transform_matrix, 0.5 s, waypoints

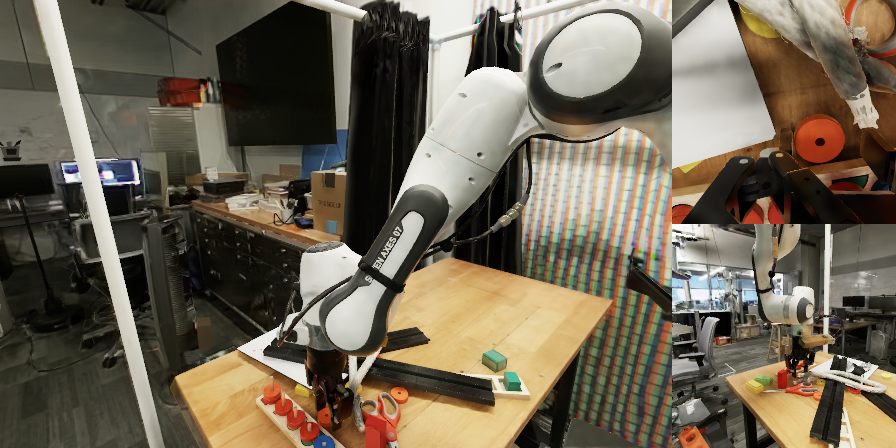R 535 141 15, -1 0 -100, -99 16 1, 51. Camera 127 479 530, 72 -65 -24, -68 -73 -3
matrix: -0.162 -0.987 -0.006 0.535 -0.987 0.162 0.002 0.141 -0.001 0.006 -1.000 0.015; gripper: 0.051

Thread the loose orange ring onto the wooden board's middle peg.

matrix: -0.161 -0.987 -0.006 0.534 -0.987 0.161 0.002 0.141 -0.001 0.006 -1.000 0.015; gripper: 0.010
